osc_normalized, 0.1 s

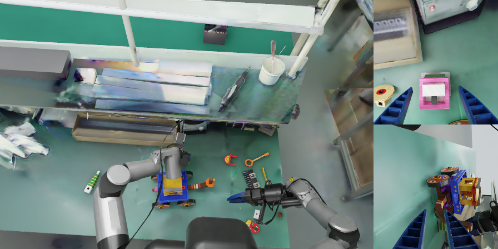R 296 -160 150, -10 86 -50, 12 51 85, 27. L 524 94 109, 49 -7 -87, -13 -99 0, 70. Camera 57 56 1356, 45 1 -89, 6 -100 2

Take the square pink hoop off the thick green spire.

[0.000, 0.000, 0.000, 0.000, 0.000, 0.000, 0.46, -0.001, 0.000, -0.007, 0.000, 0.000, 0.000, -0.33]
